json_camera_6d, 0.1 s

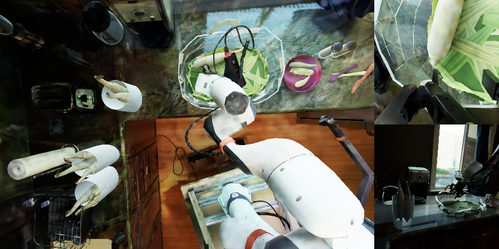R 92 -231 718, -14 -51 85, 50 70 51, 58. Camera 1066, -7 6 -100
{"arm": {"position": [0.092, -0.231, 0.718], "rotation": [0.853, -0.498, -0.158, 0.502, 0.700, 0.508], "gripper": 0.058}}

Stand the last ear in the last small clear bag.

{"arm": {"position": [0.116, -0.265, 0.724], "rotation": [0.874, -0.484, -0.033, 0.431, 0.745, 0.508], "gripper": 0.058}}
